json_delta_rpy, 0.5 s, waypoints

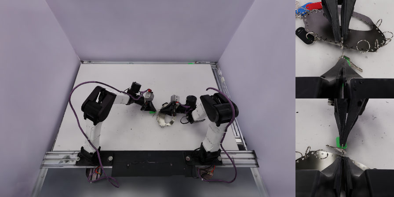R 288 -89 44, 15 98 -13, 99 -15 -1, 2. L 296 -38 38, -27 -92 -28, -96 24 13, 2. Camera -110 11 854, 52 -1 -86, -1 -100 0

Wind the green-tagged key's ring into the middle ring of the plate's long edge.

{"right": {"position": {"x": -1.7, "y": -1.2, "z": -1.0}, "rotation": {"roll": -0.1, "pitch": 0.4, "yaw": 0.0}, "grip": 0.00}, "left": {"position": {"x": -0.2, "y": 0.1, "z": -0.2}, "rotation": {"roll": 0.1, "pitch": 0.1, "yaw": 0.0}, "grip": 0.00}}
